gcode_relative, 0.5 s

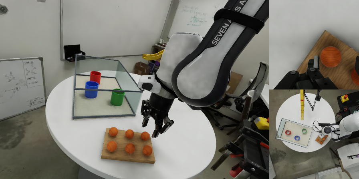R 451 73 65, -1 -1 -100, -96 29 0, 53. Camera 342 450 397, 45 -78 -44, -77 -58 25

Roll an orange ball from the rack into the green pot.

G91 G1 X-0.3 Y-0.4 Z-12.8 A0.0 B0.0 C0.0 S52.6
